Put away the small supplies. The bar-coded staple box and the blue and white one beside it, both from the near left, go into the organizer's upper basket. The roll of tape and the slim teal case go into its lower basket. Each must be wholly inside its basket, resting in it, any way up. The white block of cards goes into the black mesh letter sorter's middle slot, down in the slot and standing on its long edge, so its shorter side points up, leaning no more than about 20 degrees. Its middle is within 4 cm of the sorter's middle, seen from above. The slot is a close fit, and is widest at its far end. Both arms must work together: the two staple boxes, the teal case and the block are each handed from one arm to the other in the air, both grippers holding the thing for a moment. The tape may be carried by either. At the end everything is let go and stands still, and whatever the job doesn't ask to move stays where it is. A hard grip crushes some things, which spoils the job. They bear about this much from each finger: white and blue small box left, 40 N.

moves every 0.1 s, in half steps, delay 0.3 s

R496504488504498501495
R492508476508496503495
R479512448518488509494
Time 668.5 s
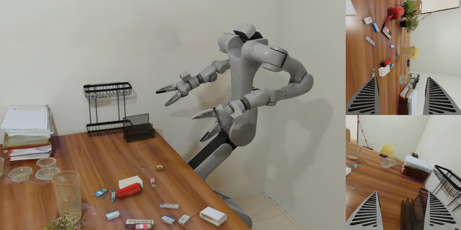C520 R481666764412539472459467585119e625619834 L525664638412537469465407488119e675625707

R468518425526484511494
R455520405533480516494
R446516396536478519494
R442512396539476522494
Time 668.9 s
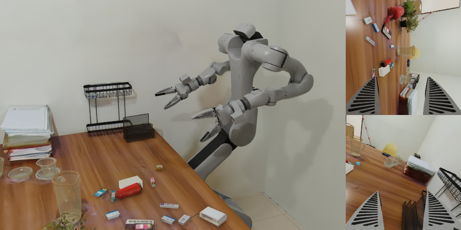C520 R479671754413540470454458578109e614628835 L525664638412537469465407488119e675625707

R440508402542474526494
R445510412545470529494
R449514418547468530494
R459518432547466530494
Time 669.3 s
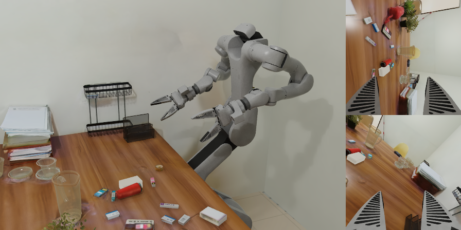C520 R473679732415540465447436555100e585644834 L525664638412537469465407488119e675625707

R462512446544466531494
R472516460544464531494
R478518467543464528494
R480518472543464528494e433464503
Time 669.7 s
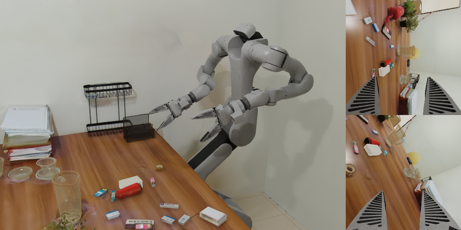C520 R471687716419539456450415518089e559646832 L525664638412537469465407488119e675625707

R484518469543464528494e447470500
R498532465544462524494
R496528463542462526494
R494524464542462526494
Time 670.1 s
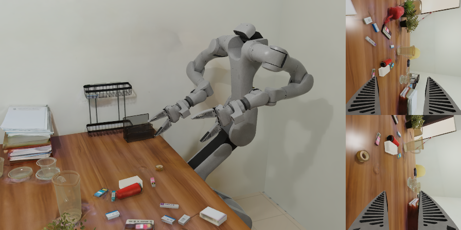C520 R472695708427541446469409473078e542639832 L525664638412537469465407488119e675625707

R500530464544462524494
R505524462545460523495e468486488
R510520459544460518500e467488486
R517518464547462517500
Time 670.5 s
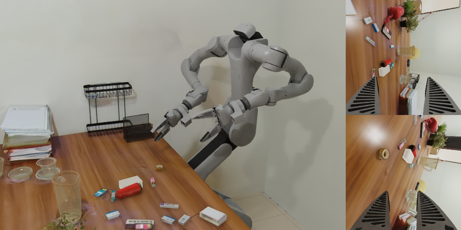C520 R473701703434547441491417444069e535635831 L525664638412537469465407488119e675625707

R519512466548462515500
R521500459548462513500
R524490458548460513500
R527484454547460511500
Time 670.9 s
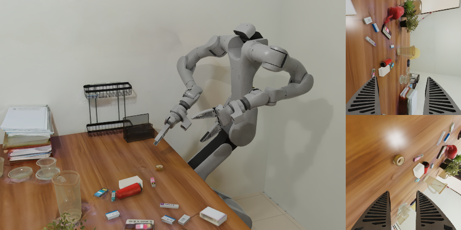C520 R477707696444560443517441421067e527632826 L525664638412537469465407488119e675625707

R528484457549462511500
R525488454549462511500e427486389
R525496449549462511500e434482372
R514528454536470507500
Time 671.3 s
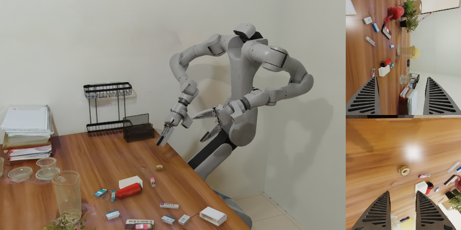C520 R483707690453576454541473413067e514629813 L525664638412537469465407488119e675625707

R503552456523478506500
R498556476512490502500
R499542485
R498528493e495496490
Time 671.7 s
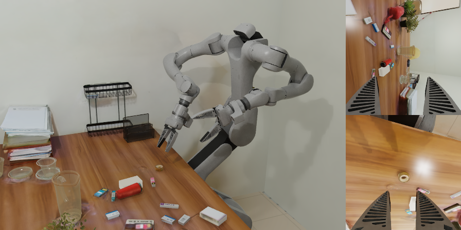C520 R485713683457584467559498419067e504627795 L525664638412537469465407488119e675625707

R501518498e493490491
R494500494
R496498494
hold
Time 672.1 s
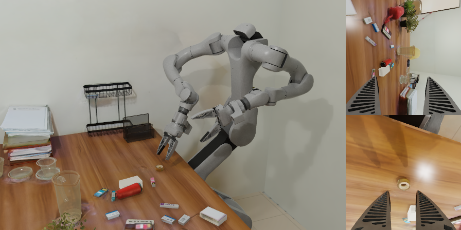C520 R485720681458585468560500420067e504628790 L525664638412537469465407488119e675625707

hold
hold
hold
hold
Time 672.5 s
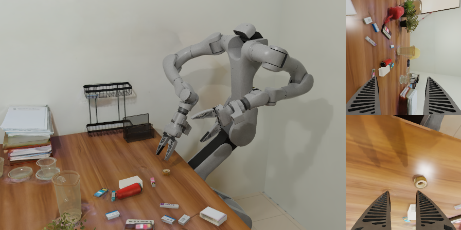C520 R485719681457584467560500420067e504628790 L525664638412537469465407488119e675625707

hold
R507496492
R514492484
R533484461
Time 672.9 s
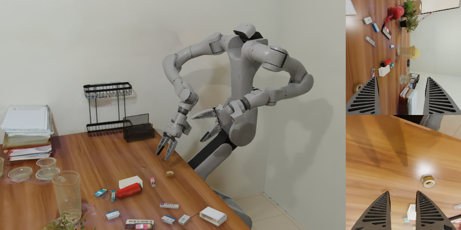C520 R485719681458585467560499420067e504628789 L525664638412537469465407488119e675625707

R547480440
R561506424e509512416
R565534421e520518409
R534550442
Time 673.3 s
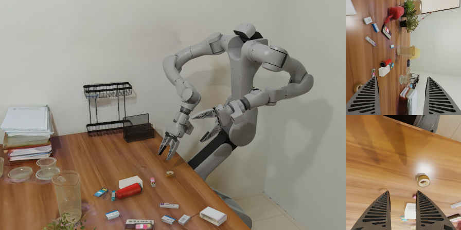C520 R490717674457584468560500420067e504629782 L525664638412537469465407488119e675625707

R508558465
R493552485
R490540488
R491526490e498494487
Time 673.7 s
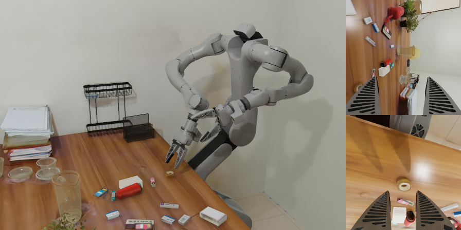C520 R497726663458585467560499420067e507632770 L525664638412537469465407488119e675625707

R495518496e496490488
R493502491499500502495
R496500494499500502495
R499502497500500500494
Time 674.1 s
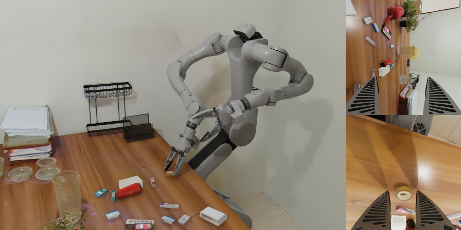C520 R496732662458585468560499420067e509634768 L525664638412537469465407488119e675625707

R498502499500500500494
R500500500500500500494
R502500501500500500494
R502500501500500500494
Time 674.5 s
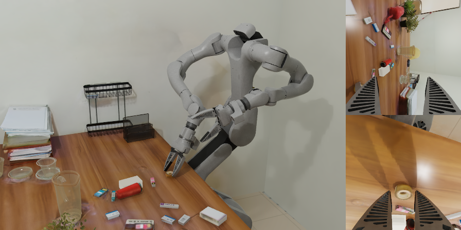C520 R495733661457584468560500420056e509633767 L525664638412537469465407488119e675625707

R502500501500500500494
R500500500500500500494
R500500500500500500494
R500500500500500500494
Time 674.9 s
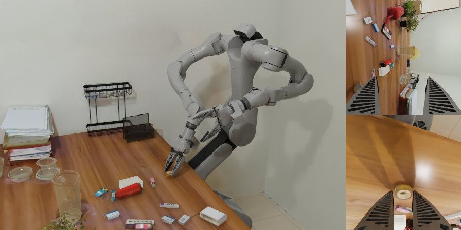C520 R495733661457584467560500420047e509633767 L525664638412537469465407488119e675625707

R500500500500500500495
R500500500500500500495
R500500500500500500507
hold
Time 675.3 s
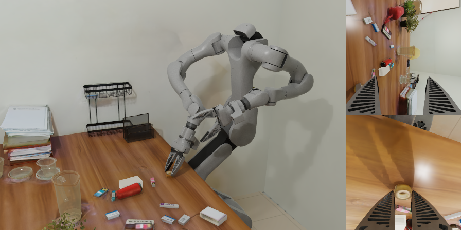C520 R495733661458584467560500420042e509633767 L525664638412537469465407488119e675625707

hold
hold
R500498500 L500504494499502497495
R500494500 L500508489499504497495
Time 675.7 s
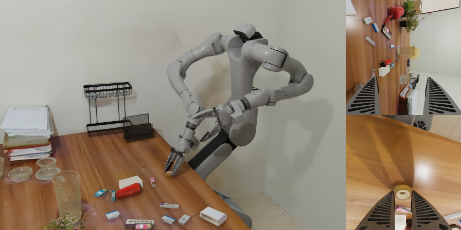C520 R495733661458584467560500420042e509633767 L525664638412537469465407488119e675625705

R501482503 L497520473496510492494e519520411
R499474502 L495534460492514487494e520526380
R499452504e473462499 L490546439488524481494
R500434506e467450499 L487556423487530476494
R470414525497504501500 L480558414484534473494
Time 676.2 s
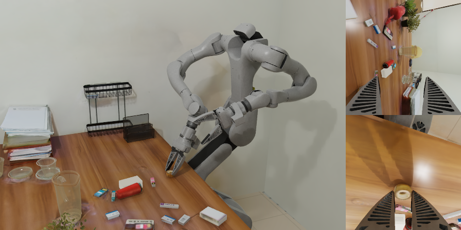C520 R496730661458584467560499420042e507631768 L526669632413541472459409492109e676628692

R447410547498508499500 L477560411483536470494
R413434577497514497500 L474560406483536470494
R397460592497514497500e465436596 L476558402483536470494
R387480606498520495500e477444600 L478554401486536469494
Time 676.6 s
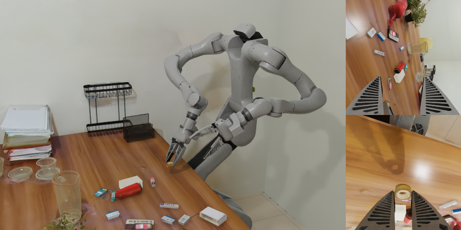C520 R493716666458585468559498419042e501622773 L525681615418556486443419509099e672630660

R384480603497524497500 L478552401486536469494
R388484604496528499500 L476548402484534467494
R393490608497530501500 L473540403483530464494
R396492611497536501500 L472522411482524466494
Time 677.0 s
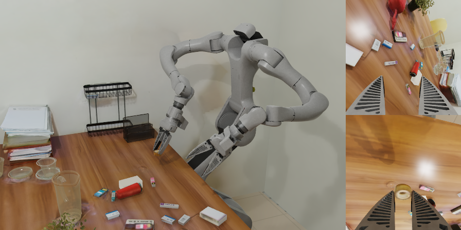C520 R473710684457586471548494412042e497613790 L522695596430572499432434531089e656621629

R399492610497542501500 L470506417482518468494
R401490611497546503500 L471492434484512473494
R400490613498548506500 L467472437484506479494e414470473
R404494614498548506500 L465468449485504482494e430502483
